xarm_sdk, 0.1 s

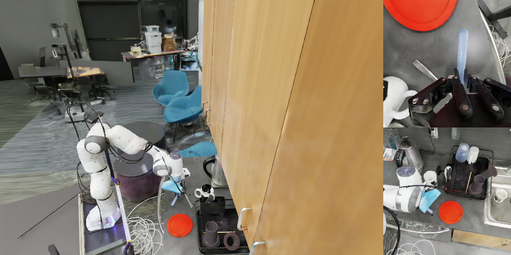R 434 -157 69, 1 0 -100, -68 73 -1, 16. Camera 81 -1112 1205, 37 77 -51, 90 -43 0
arm.set_servo_cartesian([433.6, -157.1, 68.8, -179.4, 0.5, -137.0])
arm.set_gripper_position(149)

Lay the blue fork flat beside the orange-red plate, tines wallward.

arm.set_servo_cartesian([416.5, -162.8, 74.9, -180.0, 0.6, -150.2])
arm.set_gripper_position(0)
